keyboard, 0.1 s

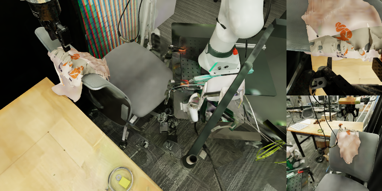R -273 473 439, -5 100 -6, 73 -1 -68, 70. Camera 686, 1 89 46, 100 -1 0

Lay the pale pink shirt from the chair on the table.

> a2 f10 s1
